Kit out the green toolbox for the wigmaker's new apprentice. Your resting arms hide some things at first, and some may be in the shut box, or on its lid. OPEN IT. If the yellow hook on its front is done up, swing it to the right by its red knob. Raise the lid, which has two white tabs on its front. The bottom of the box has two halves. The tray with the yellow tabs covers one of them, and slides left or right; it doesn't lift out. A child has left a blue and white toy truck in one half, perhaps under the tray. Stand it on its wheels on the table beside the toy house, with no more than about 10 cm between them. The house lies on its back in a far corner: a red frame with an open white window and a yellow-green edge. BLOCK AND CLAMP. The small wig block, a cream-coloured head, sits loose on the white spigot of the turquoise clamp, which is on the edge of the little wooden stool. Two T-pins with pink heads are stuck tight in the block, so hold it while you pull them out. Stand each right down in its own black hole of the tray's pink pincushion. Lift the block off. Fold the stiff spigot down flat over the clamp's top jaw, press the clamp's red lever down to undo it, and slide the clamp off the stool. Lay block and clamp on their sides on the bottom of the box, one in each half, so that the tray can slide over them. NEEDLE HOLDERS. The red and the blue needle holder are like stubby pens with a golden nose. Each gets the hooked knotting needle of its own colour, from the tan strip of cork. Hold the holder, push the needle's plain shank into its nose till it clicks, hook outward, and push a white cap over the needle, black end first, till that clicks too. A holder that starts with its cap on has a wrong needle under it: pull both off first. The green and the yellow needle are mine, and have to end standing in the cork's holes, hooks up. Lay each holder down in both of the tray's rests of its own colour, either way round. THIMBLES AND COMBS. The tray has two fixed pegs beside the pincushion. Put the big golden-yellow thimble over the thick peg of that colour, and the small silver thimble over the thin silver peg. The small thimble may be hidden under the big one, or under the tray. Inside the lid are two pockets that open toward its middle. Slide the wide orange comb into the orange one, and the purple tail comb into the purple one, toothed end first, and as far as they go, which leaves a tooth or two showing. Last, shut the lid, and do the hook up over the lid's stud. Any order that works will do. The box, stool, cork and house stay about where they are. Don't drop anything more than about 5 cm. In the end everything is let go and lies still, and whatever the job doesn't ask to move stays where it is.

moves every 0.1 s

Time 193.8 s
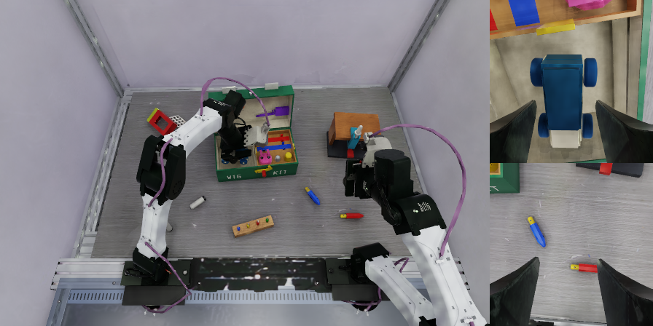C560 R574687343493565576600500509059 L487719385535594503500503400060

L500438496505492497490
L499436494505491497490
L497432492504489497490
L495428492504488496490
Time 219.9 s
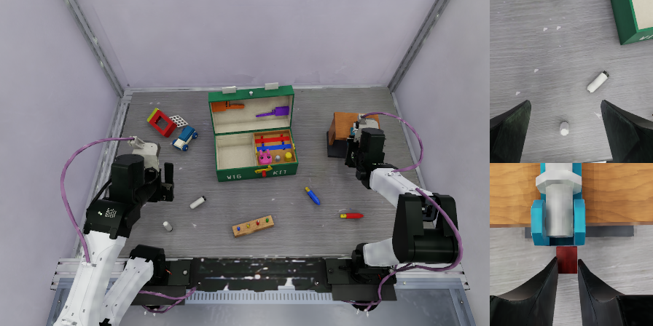C560 R588721383509561578599500489020 L436686340505565575600499495071

R502514511510500499490
R502514512510500499490
R502511510509500499490
R501508509508500499490
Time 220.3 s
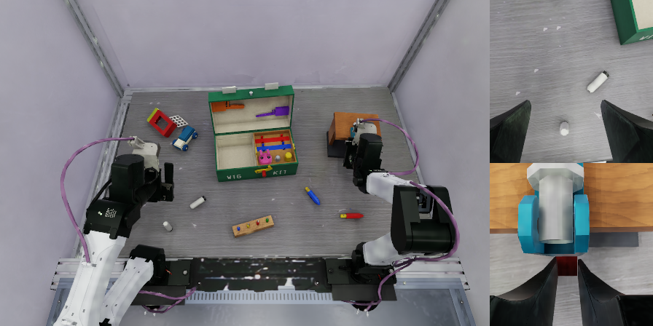C560 R588724386509555583599500490020 L436686340505565575600499495071

R501505506506501499490
R501503504504501499490
R501502502503501500490
R502502501
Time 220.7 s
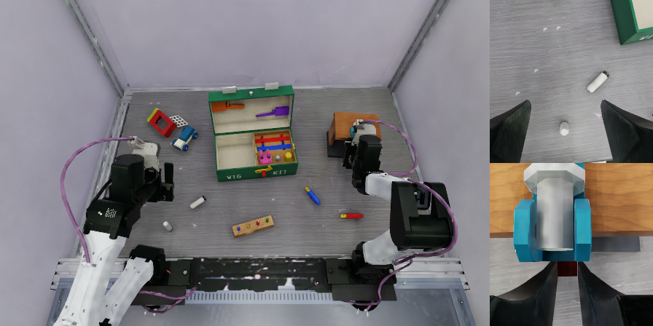C560 R588725387509553584599500490020 L436686340505565575600499495071

R502502501502501500514
R502501501502501500514
R501501501502501500512
R501502497
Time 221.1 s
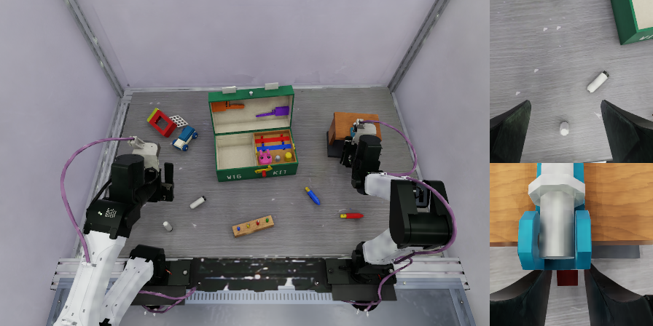C560 R588724389509550586599500490032 L436686340505565575600499495071

R501505495
R501506494
R500504496
R500503497
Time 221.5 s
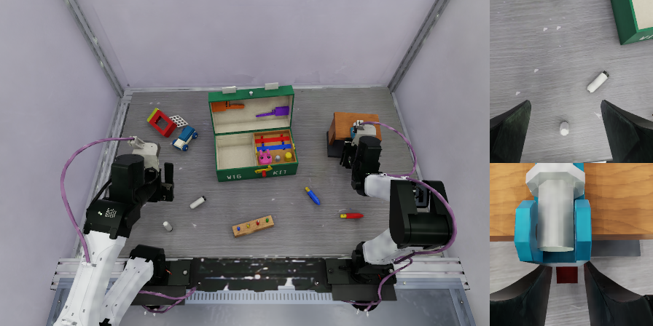C560 R588725388509550586599500490032 L436686340505565575600499495071

R500502497
R500502498
R499502498
R500501498
hold
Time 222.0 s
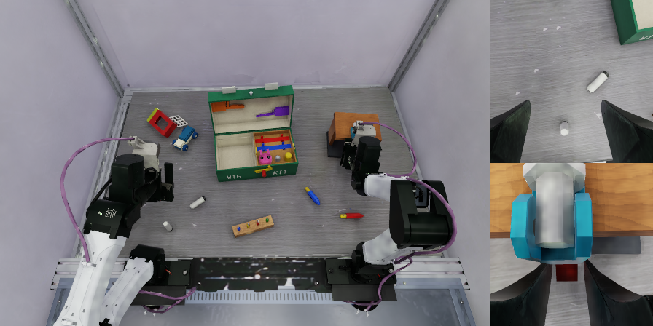C560 R588726388509551585599500490032 L436686340505565575600499495071

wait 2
R500498501
R500498501
R500498501
R500498501
R500498501
R499492491
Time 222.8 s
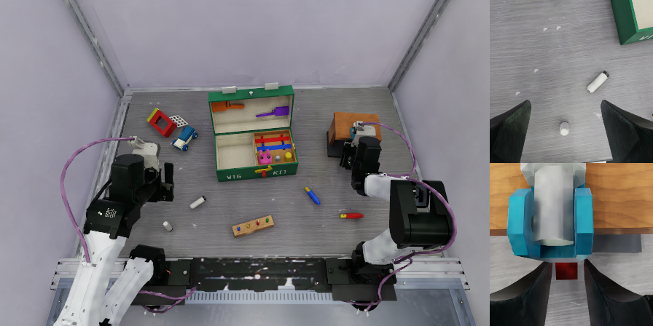C560 R588726387509552585599500490032 L436686340505565575600499495071

R498486482
R498482476502500500500
R499480476503500500500
R498473475504500499500
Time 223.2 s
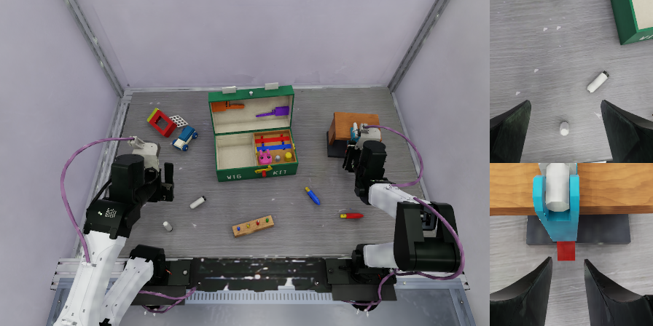C560 R588718381509547588599500490032 L436686340505565575600499495071

R498466471505500499500
R498454488507500499505
R497449506509500499505
R497465516504500499500
